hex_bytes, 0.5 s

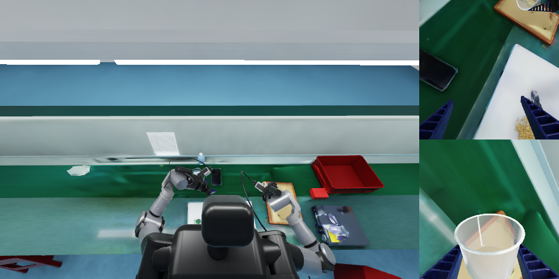R 392 1091 480, -1 79 61, 52 -51 68, 65. L 21 1025 468, 71 68 20, 48 -25 -84, 90. Camera 1230, 1 76 64, 100 -1 0

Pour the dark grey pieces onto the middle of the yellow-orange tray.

DB249F81C8E1C17B4A645800800800800800800213
